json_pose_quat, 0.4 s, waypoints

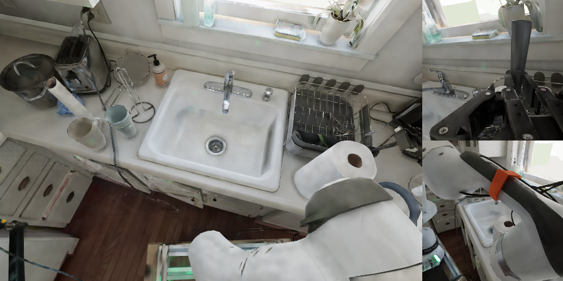R 388 -538 314, 96 28 -9, 25 -94 -22, 14. Camera 103 36 809, 45 -3 -89, -4 -100 1
{"arm": {"position": [0.388, -0.538, 0.314], "rotation": [0.170, -0.738, -0.021, -0.653], "gripper": 0.014}}

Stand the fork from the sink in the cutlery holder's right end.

{"arm": {"position": [0.381, -0.541, 0.258], "rotation": [0.176, -0.741, -0.022, -0.648], "gripper": 0.000}}
